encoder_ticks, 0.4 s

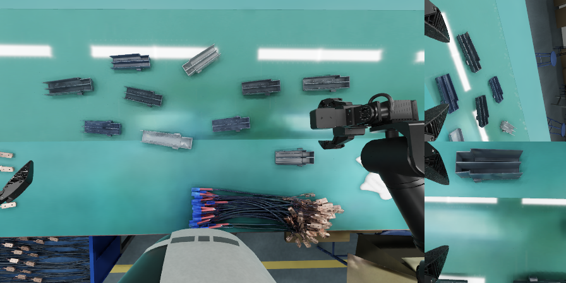R joints 4 -59 12 -114 31 25 88, 319 -386 63, -8 4 -100, 100 3 -7, 92. L joints 34 8 61 -141 0 44 -78, 261 448 224, 74 -30 -60, -38 -92 -2, 92. Camera 304 -24 725, -5 -2 -100, -1 -100 2
2092,1376,2184,748,2397,2333,3047,92,2432,2134,2742,445,2045,2552,1165,92

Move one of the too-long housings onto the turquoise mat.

1938,1404,2199,879,2364,2230,3115,92,2432,2134,2742,445,2045,2552,1165,92
